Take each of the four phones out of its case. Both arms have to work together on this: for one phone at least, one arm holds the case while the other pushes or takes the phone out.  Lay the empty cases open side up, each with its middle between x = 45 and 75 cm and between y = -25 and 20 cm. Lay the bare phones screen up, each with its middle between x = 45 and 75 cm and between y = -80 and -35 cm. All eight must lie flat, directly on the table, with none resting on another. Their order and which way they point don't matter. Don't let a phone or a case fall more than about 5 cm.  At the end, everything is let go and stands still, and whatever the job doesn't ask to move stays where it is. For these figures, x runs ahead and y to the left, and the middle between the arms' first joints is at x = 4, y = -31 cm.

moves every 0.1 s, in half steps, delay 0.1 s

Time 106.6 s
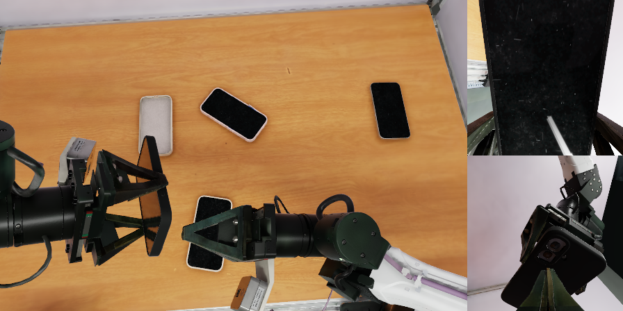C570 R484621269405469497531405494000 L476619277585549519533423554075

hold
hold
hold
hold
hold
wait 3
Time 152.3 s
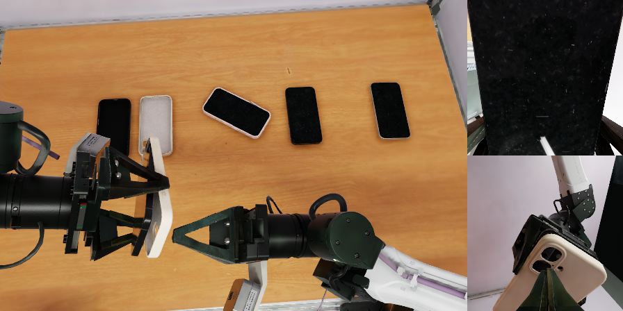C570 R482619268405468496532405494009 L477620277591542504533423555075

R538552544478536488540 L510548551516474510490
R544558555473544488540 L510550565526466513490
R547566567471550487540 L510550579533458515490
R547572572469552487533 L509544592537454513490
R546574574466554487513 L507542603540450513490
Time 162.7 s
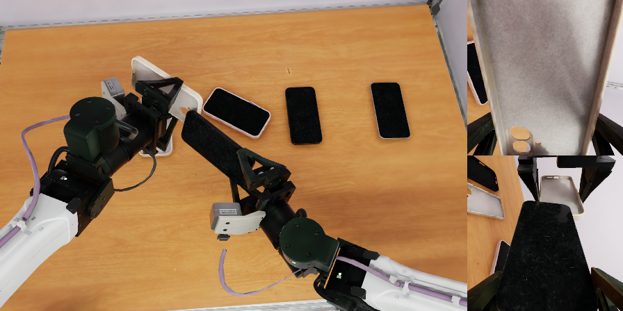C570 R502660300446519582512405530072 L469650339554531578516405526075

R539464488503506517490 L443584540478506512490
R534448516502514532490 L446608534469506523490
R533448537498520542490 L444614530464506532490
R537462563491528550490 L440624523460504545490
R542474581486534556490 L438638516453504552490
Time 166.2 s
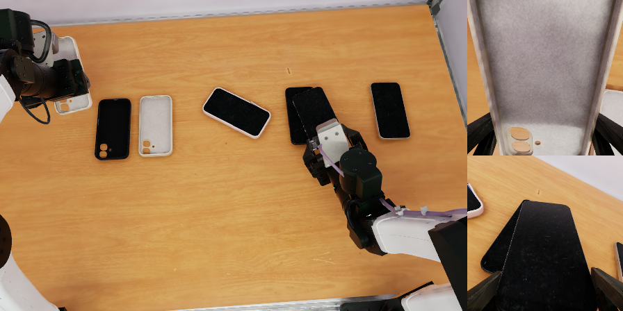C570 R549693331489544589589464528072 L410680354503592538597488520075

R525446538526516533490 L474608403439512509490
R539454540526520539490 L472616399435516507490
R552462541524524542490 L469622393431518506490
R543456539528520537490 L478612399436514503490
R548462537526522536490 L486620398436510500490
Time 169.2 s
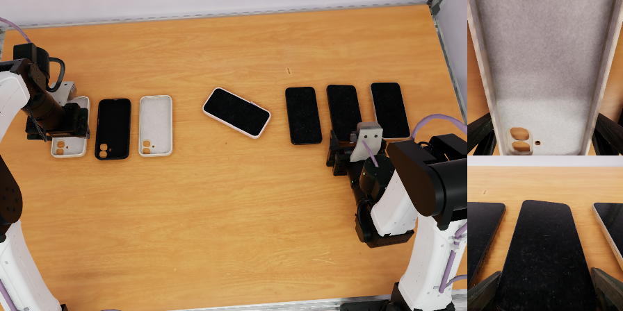C570 R564705338498533594600494505072 L403708338501600497600500508075

R501504499 L503498489
R501504499 L501498493
R501504499
R501504499
R501504499
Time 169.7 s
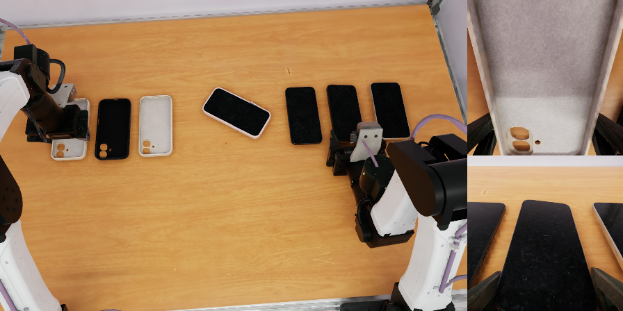C570 R564705338498533594600494505072 L403708336501600495600499509075

R501504499
R501504499
R501504499
R501504499
R501504499
R501504499 L499500504
R501504499 L499500504
R501504499499500499517 L499500504503502500516
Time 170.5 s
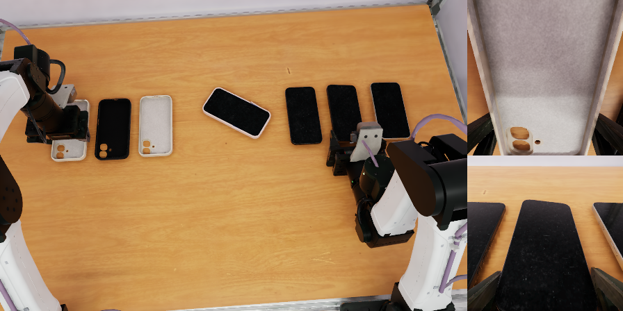C570 R564705338498533594600494504072 L403708336501600494600499509075

R501504499499500499517 L499500504503502500516
R501504499499500499514 L500500506503502500514
R497502497 L498500514507502501500
R497502497 L499500516507502501500
R497502497 L498500514507502501500
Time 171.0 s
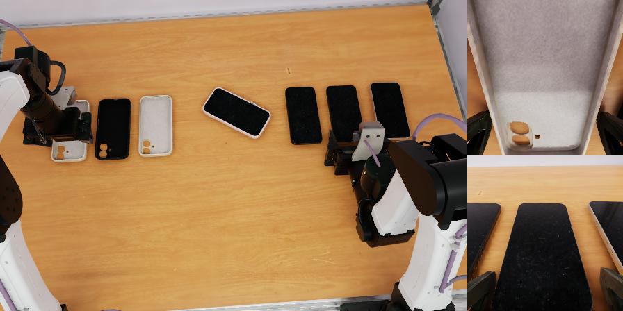C570 R565705338499533594600494503087 L403708334501600492600499509090

R497494497 L499492516510500501500
R498486496 L498484514510500501500
R497456494 L498452520517500502500
R497424492 L496422524524500504500
R490400499501496499500 L495400528531500505500
R483394509501494499500 L495384531534500505500
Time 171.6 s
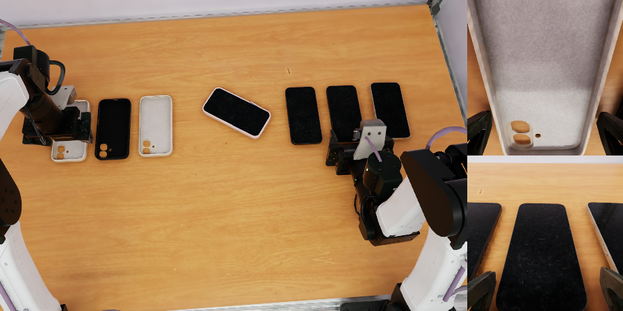C570 R565697338499535594600493503087 L403704335501600496600500509090

R471436525489490495500 L496406527528500505500
R457472542480486492500 L498438520520500502500
R445492558474484489505 L498466514513500501500
R438498560473482488505 L497478511508500500500
R434498558473480488500 L497478511508500500500
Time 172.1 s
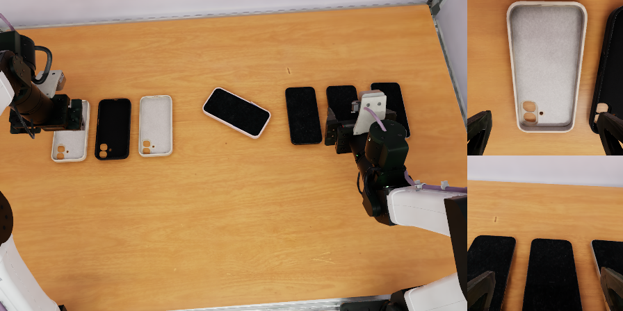C570 R559687346496543590599489510091 L403694338499600505600500509090

R432502557473478488500 L499478513508500500500
R429508551470478488500 L499478513510500501500
R423506549470476488500 L500478511510500501500
R416504545470474488500 L500478511509500503500
R413502542470472488500 L500482508507500501500
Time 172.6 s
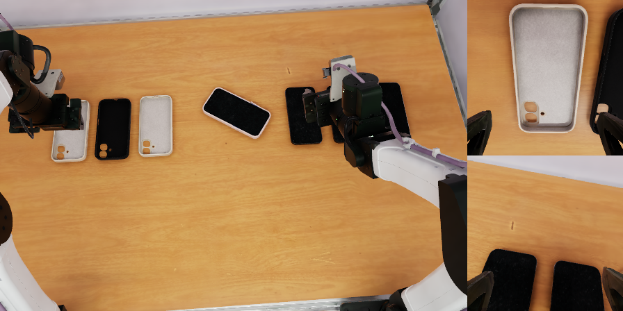C570 R548687359492558581596482523091 L403693338499600507600501509090

R410504533467470488500 L500492506
R409506526466470487500
R404508517464468485500
R401510508463466484500
R399514493460464484500
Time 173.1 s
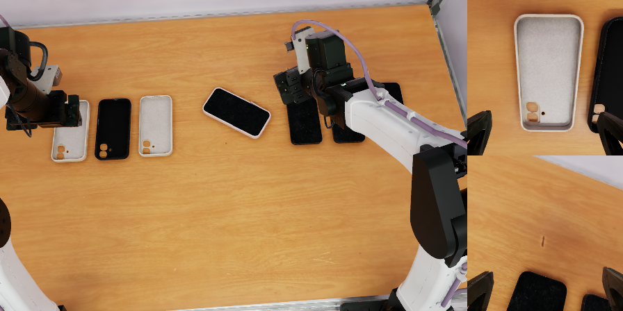C570 R532686368487574566589479541091 L402691339498600509600501509090

R401516483457464484500
R406520466456462483500
R408522454456462483500
R418526436454462481500
R429524430457466484500
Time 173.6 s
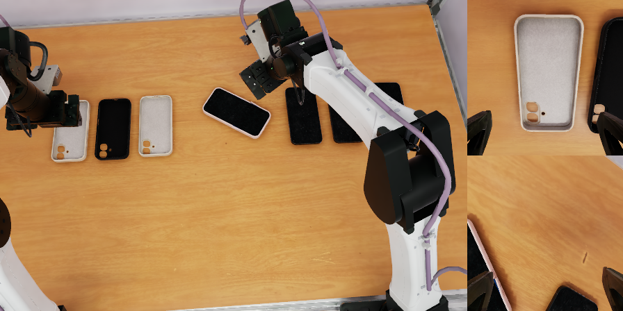C570 R515688367486588545575480563091 L402691339498600509600501509090

R447520436464472488500
R462516439470478491500
R469512446473482494500
R469510454479484496500
R468508461482484499500
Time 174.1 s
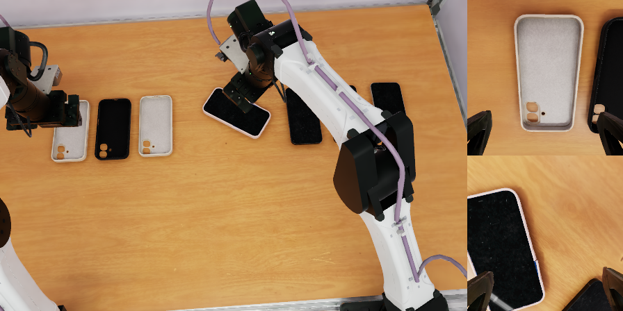C570 R508690358490596527564486575091 L402691339498600509600501509090

R468508464484486499500
R472504474489490503500
R474502478492492503500
R475502479492492503500
R473500479493492504500
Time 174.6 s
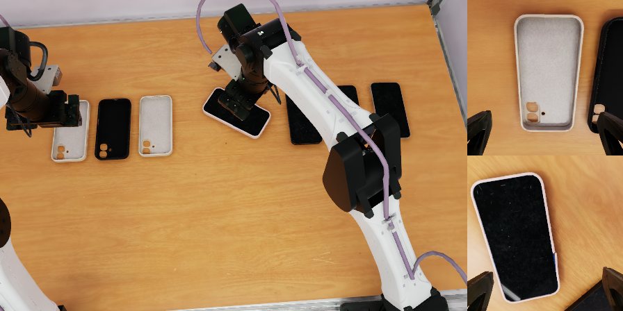C570 R507692353493598519559489580091 L402691339498600509600501509090

R470502480493490504500
R474502481493492504500
R474502487494494506500
R476500494497496509500
R479500496497498509500
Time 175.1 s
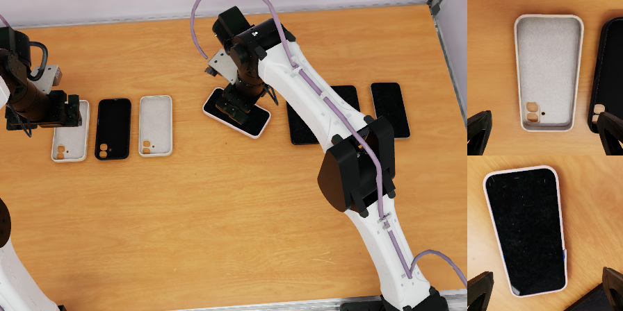C570 R506692351494599516556490582091 L402691339498600509600501509090

R477500498499498510500
R477500498499498510500
R480500498500498508500
R483500500500500506500
R489500503
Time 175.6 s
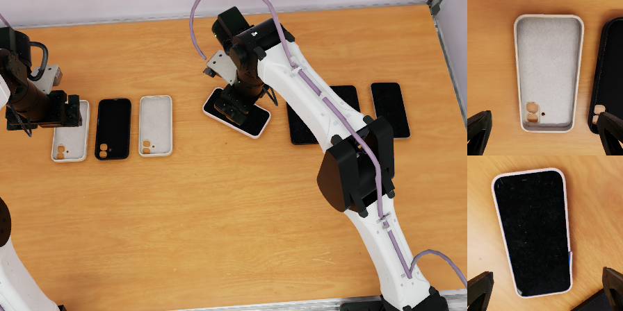C570 R504692351491599515556493583091 L402692339498600509600501509090

R494500503
hold
R502498504
R502498504
R502498504
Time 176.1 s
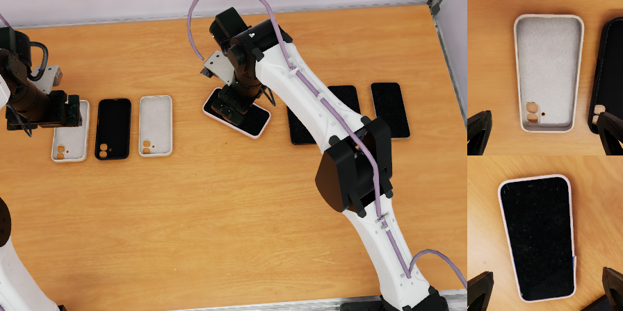C570 R503692351490598515556493583091 L402692339498600509600501509090

hold
hold
hold
hold
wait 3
R503510500499498499500
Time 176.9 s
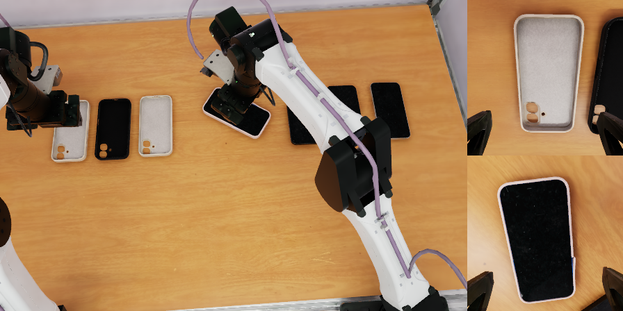C570 R503692351490598515556493583091 L402692339498600509600501509090

R503520497499496499500
R504538496494492497500
R504550493493490496500
R504556493491488495500
R505550491493488496500
R505544491493488496500
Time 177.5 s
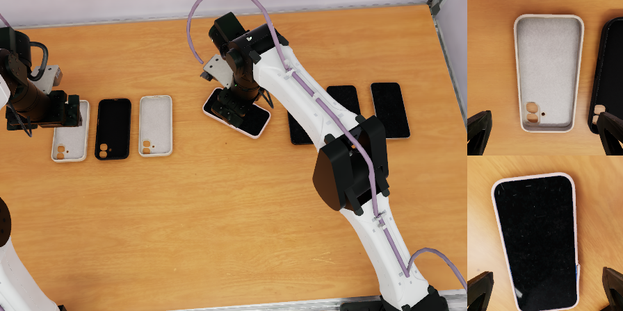C570 R503698351492599512554494584091 L402692339498600509600501509090

R505536491494488497500
R503530494494488500500
R504532493493488499500
R504534490493490499500
R505534489493490499500
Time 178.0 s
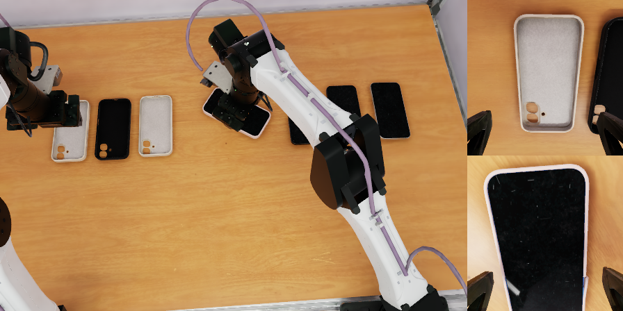C570 R503703350493599510552495586091 L402692339498600509600501509090

R505528491493490499500
R504522493494490500500
R504518493494492500500
R503510494497494500500
R504506496497494500500
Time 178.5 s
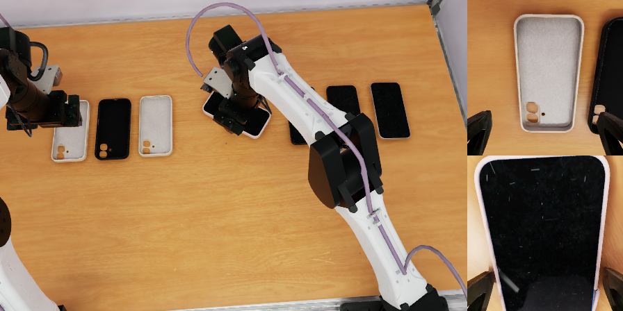C570 R503706350493599509550496587091 L402692339498600509600501509090

R504506496497494500500
R504506496497494500500
R504506496
R503506494
R503504494
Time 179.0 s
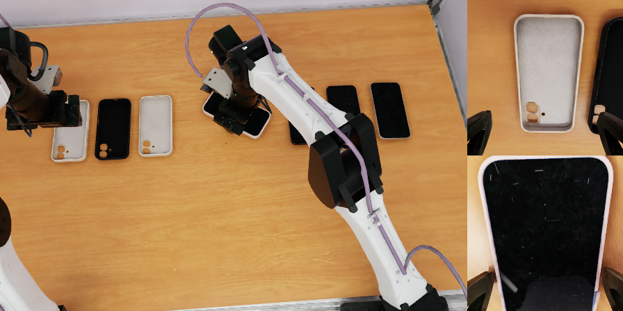C570 R503706350493599508548496588091 L402692339498600509600501509090

R501504496
hold
hold
hold
R500498500500502500468
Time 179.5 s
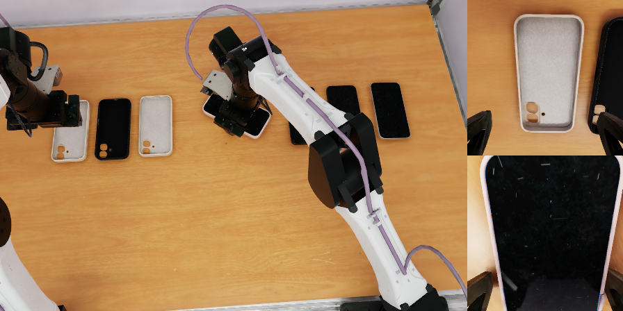C570 R503706349493599507547497588091 L402692339498600509600501509090

R500498500500502500468
R500498500500502500479
R500498500500502500485
R500498500500502500485
R500498500500500500485
R501492501
R500486503501500501490
R496466504507502504490
R492446506510502507490
R483432492512504508490
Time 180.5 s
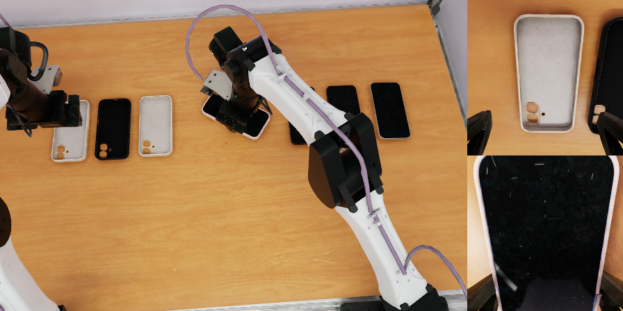C570 R503706349493599507547497588075 L402692339498600509600501509090

R477420481513506510490
R468418461513510510490
R453420445514510511490
R446434435516512512490
R449448435516512512490
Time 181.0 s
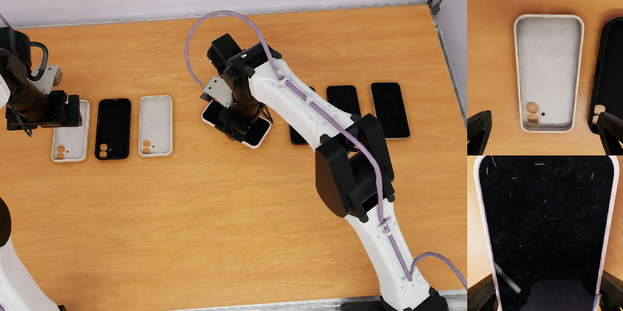C570 R501702339493600506550499586075 L402692339498600509600501509090

R461456463517512511490
R473468482516512510490
R479476496514512508490
R486478498513510507490
R484480499511506505490
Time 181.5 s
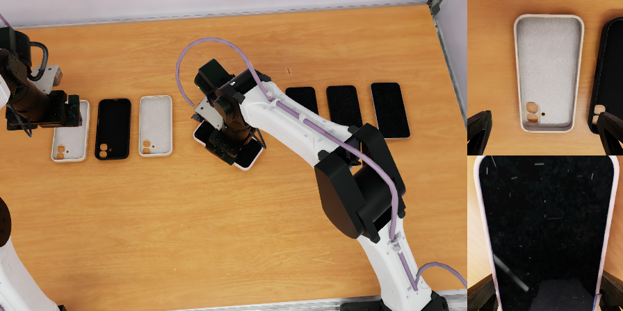C570 R499705329493600505555500584075 L402692339498600509600501509090

R482476505511502505490
R483478506510502504490
R486482506509502503490
R489486506507502501490
R490492504507500501490
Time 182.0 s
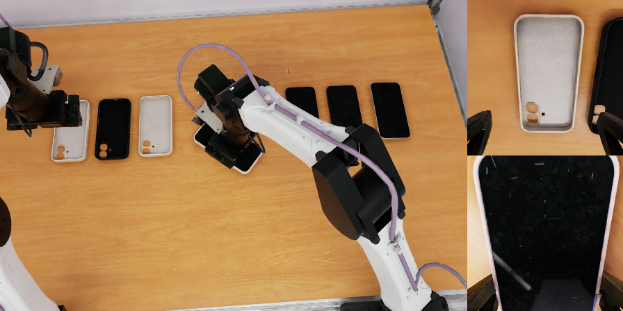C570 R498706329493600506556499583075 L402692339498600509600501509090

R492496503506500500490
R492500503
R492500500
R492500500
R492500500
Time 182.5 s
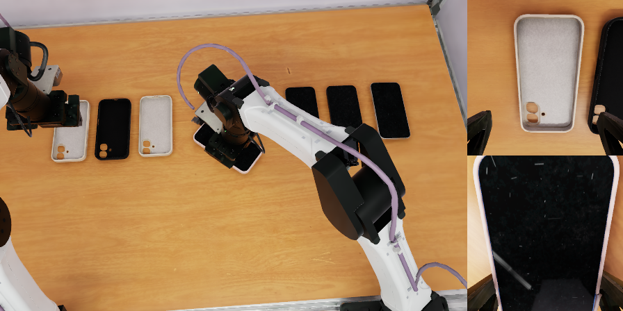C570 R498706329492599506556499583075 L402692339498600509600501509090

R494498500
R494498500
R494500500
R494498500
R494498500
R494498500
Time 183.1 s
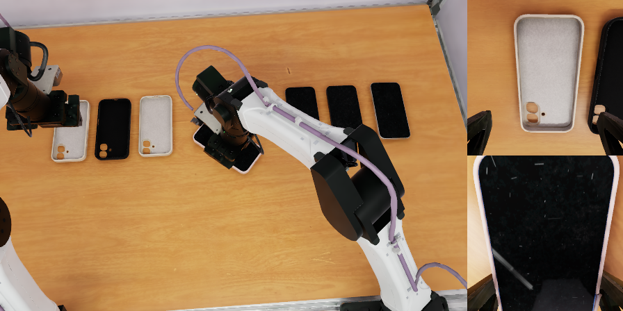C570 R498706329494599508556497583075 L402692339498600509600501509090

R494498500
R494498500
R494498500
R494498500
R496498502
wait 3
R499498501500500500516
R499498501500500500516
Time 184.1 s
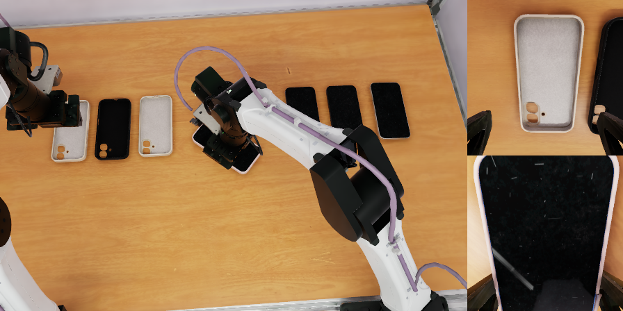C570 R498706329493599508556497583076 L402692339498600509600501509090

R499498501500500500514
R506500497
R508500497
R510500498
R508492497 L507500501
R506484500500500500500 L511498503500496500500
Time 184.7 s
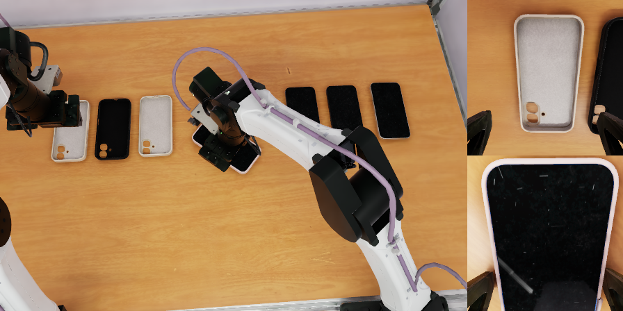C570 R496706329492599509555496583090 L402692339498600509600501509090

R502454507506500506500 L530500509500490497500
R495424514513500512500 L547500517500486497500
R495422514513500512500 L547500517498488496500
R493402521520498519500 L560504515497484494500
R494396527523496522500 L564508511496480493500
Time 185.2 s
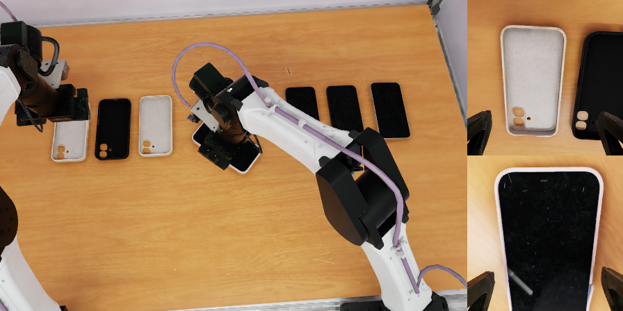C570 R496699330489598513556495583090 L409691343499599511599500513090

R499420524519494518500 L551508504494480494500
R497422538527488523500 L565508507496478493500
R500426550532482527500 L571508507496476493500
R504426556539476532500 L582506506496472493500
R500412566548472534500 L592506508496470493500
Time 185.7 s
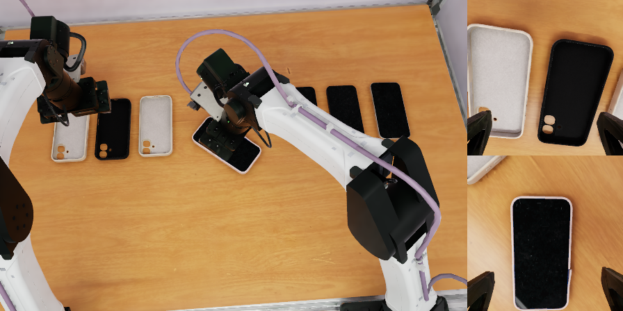C570 R496688334477595523553493585090 L421691345501599511597497524090

R499406568555470535500 L593506503494470492500
R496402565559468534500 L591508501494468492500
R500404561562470531500 L588508495493468493500
R501402557564470531500 L588510492493466493500
R506400552567470528460 L590508489493468493500
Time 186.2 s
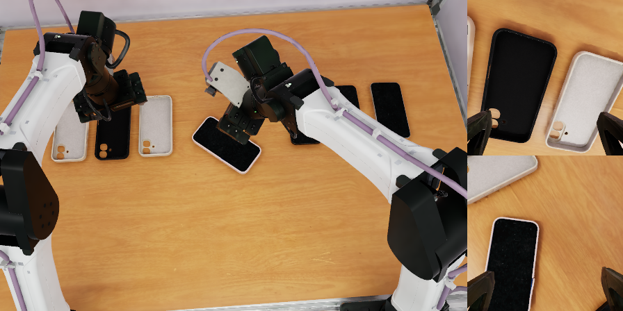C570 R500678342458581541544479587090 L439691347503599511592493538090

R507396551569470527460 L590508486493468493500
R510394545571472524460 L587508484493468493500
R514392541574474521460 L587508481493468493500
R519392532574476518460 L586508477491468495500
R522390526577476515472 L587508475491468495500
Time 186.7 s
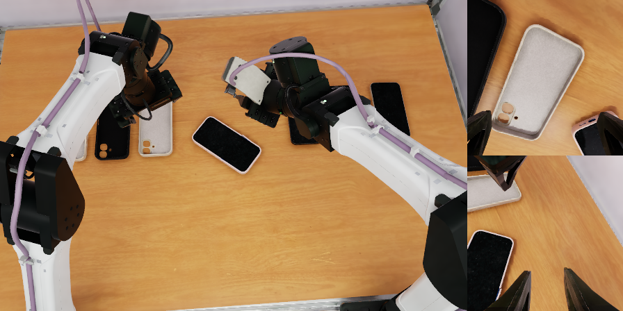C570 R504668346444561556536457583008 L456691346505599510585490552090

R525388521578478514492 L587508472491468495500
R526388513578480511500 L584510470491468495500
R530390506579482509500 L583510465490468496500
R531388499579484506500 L581510464490468496500
R535390492581486505500 L580510460490468496500
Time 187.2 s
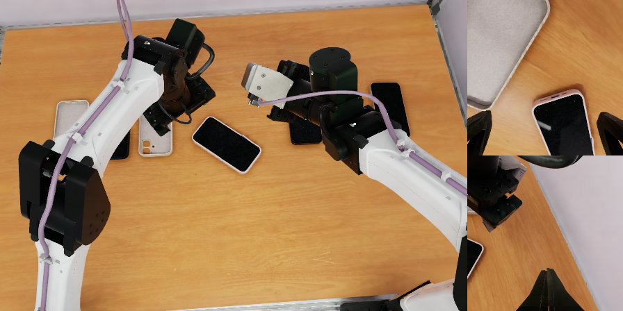C570 R511657347435537567531433567000 L474691342507599510575488565090

R536390488581488502500 L578510456490468496500
R539390479582490501500 L578510453490468496500
R539392474581490499500 L578508453490468496500
R540394466581492497500 L574510451491470497500
R541394462581494497500 L569510450490472499500
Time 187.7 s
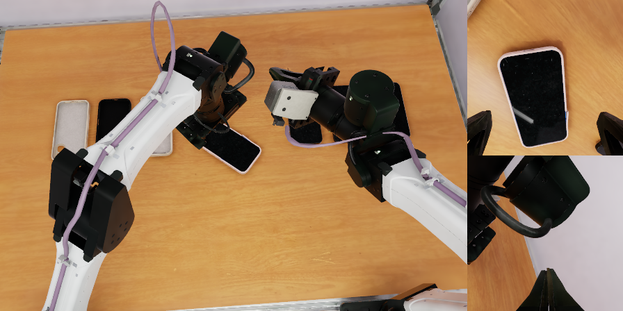C570 R518645342431512572527413541000 L490692335509599510564486576090

R543398455580496494500 L551510458490476499500
R543402449579498492500 L535510467492480500500
R540408447576500492500 L514510477492484503500
R535414448568502493500 L502510483492490503500
R530426454559504493500 L497510489494494503500
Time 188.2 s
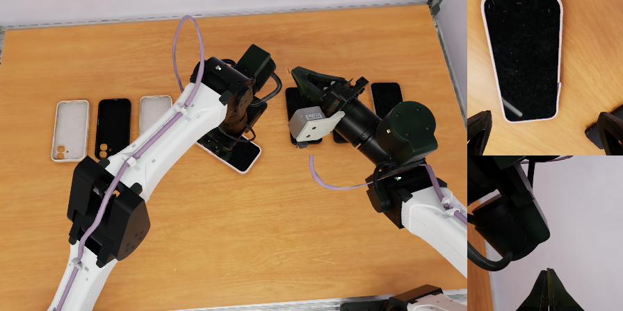C570 R525633334430489570523403508000 L498692331510599509556487582090

R523442470547504495500 L495510487494496503500
R521452475540504496500 L495510487494498503500
R519462480534504496500 L495512485493498504500
R518468478530506495500 L495510487494500503500
R518466478530506495500 L497510489494500503500
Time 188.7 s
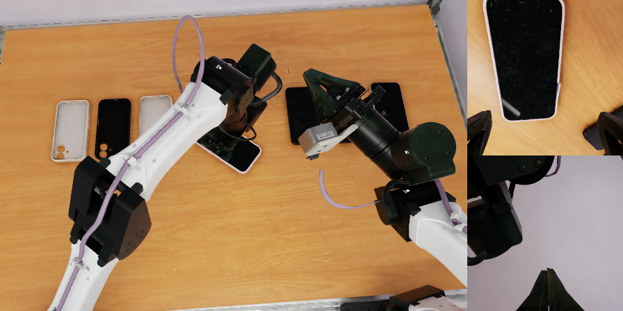C570 R528627329429479567520403491000 L498692331510599509554488583090

R518466478528506496500 L498510490
R518470484525506497500 L500510492
R518476484523506497500 L500508494
R517476485523506497500 L500506497
R515480487520506500500
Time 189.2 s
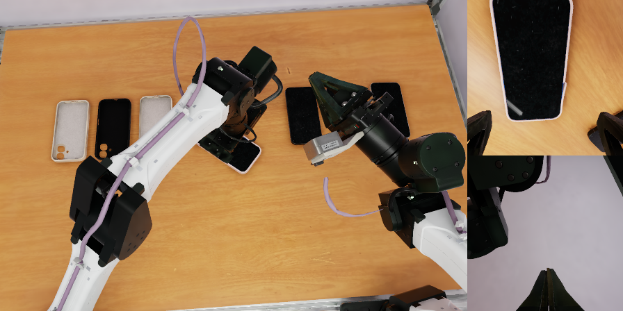C570 R529624325429474565518403482000 L498693329509599507555490583090

R513482493517506500500
R511484497514506500500
R510486498511506500500
R510488498511506500500
R510486498511506500500
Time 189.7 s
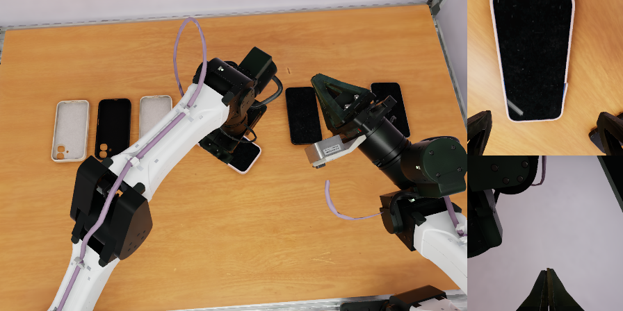C570 R529623325429472565518404479000 L498693329509599507555490583090

R510488498508504500500
R508492500506504500500
R507496501
hold
hold
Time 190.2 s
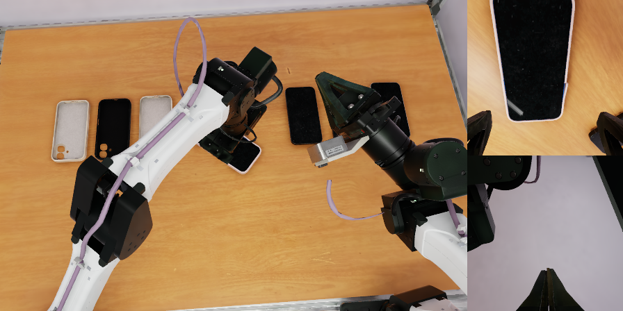C570 R530621324430470564517405474000 L498693329509599507555490583090

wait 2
L499510499499500501500
L499520499497500503500
L498540496494502506500
L500552494492502506500
L500554494490502507500
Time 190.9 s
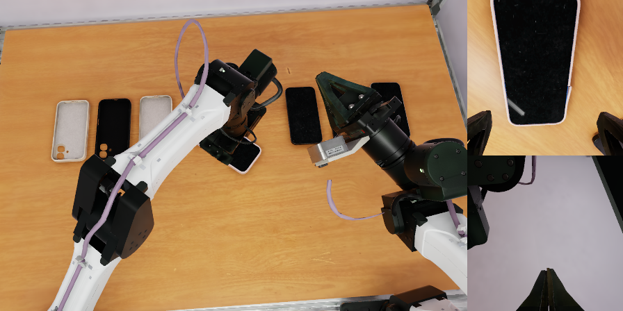C570 R530621324430469564517405474000 L497697329507600504555493583090

L501548496493502507500
L504534498
L507518501499502501500
L509508503
L509510503500502500500
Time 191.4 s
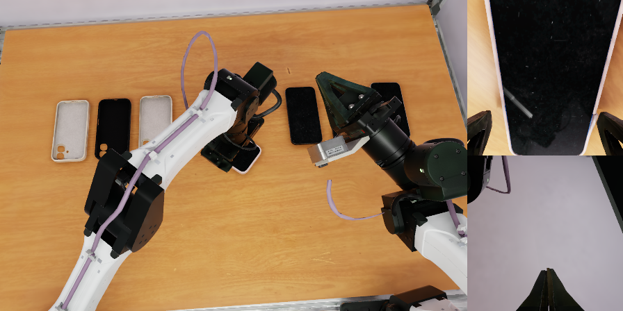C570 R530621324430469564517405474000 L496705327502600498555501584090

L510510504
L510512504
L510508504501502499500
L511504505
L511504505
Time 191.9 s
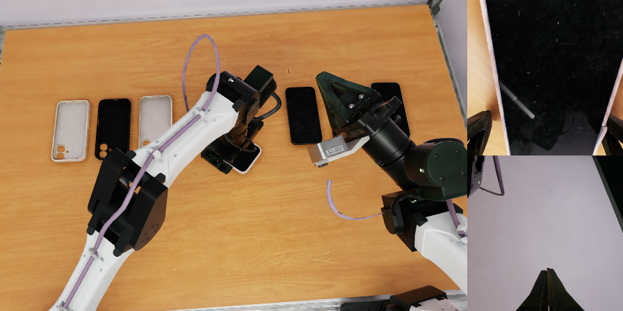C570 R530621324430470565517405474000 L496708326501600497555502584090

L511504505
L511504505
L511504505
L511504505
L510504504
L509504503
L504504501
L504502501
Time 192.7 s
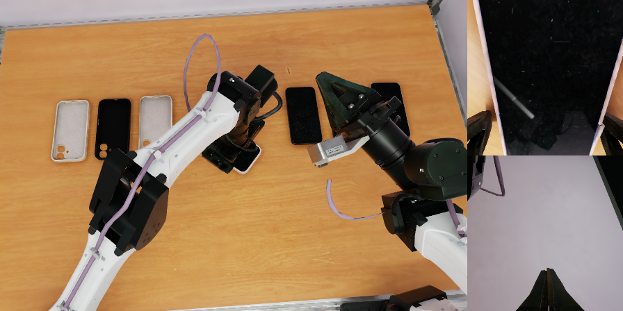C570 R530621324430470565517405474000 L497708327501600497555502583090

hold
hold
hold
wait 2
L499502499499502501470
L499502499499502501470
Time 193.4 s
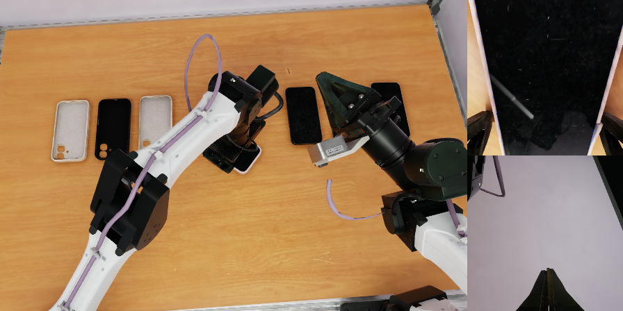C570 R530621324430470565517405474000 L498708328502600498555500583080

L497502497499502501480
L494502494497500503486
L494502494497500503486
L494502494499500501486
L496494496
L497488497500500500490
L500462500504500496490
L503434503510500493490
L501406501511500483490
L499378501512500476490
L499368504515500473490
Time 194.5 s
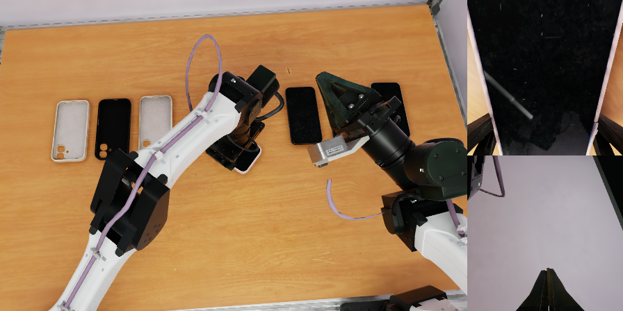C570 R530621324430470565517405474000 L497707325503600496557502582075

R493498496500498500500 L500346508519500463490
R486500492500496500500 L493338507520500456490
R481500491500494500500 L486346506517500456490
R468500481500490500500 L483344503519500451490
R454500473500484500500 L487348499520502450490
